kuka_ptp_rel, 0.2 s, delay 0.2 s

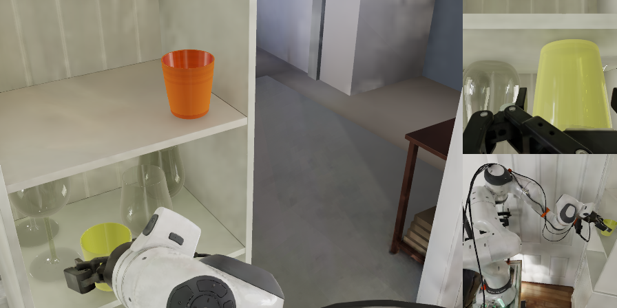R joints -73 -52 92 -138 7 186 55, 636 178 52, 86 -28 -44, 31 95 0, 88. Camera 47 576 629, 56 -66 -50, -76 -65 0

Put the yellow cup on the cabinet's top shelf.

PTP_REL {A1 0.03, A2 -0.03, A3 -0.01, A4 0.04, A5 0.05, A6 -0.06, A7 -0.03}
GRIP(88.4)
